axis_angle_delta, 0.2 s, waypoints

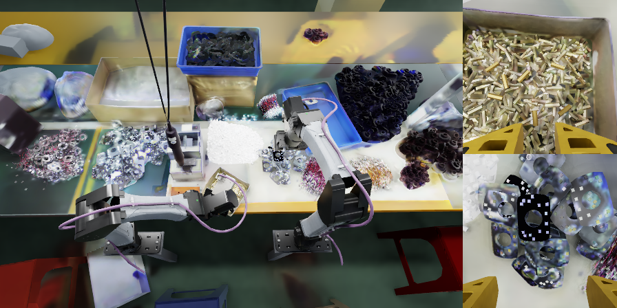R 318 -259 154, 20 0 -98, 1 -100 0, 53. L 157 -24 65, 52 -32 -80, -48 -88 4, 16. Camera -123 -38 952, 46 -1 -89, -1 -100 1

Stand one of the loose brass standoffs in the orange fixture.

right position: -0.3 -0.2 1.2; rotation: 0.16 -0.99 0.00 3.0; gripper: 5.4
left position: 0.3 0.0 -1.4; rotation: 0.11 -0.30 0.95 4.8; gripper: 1.5
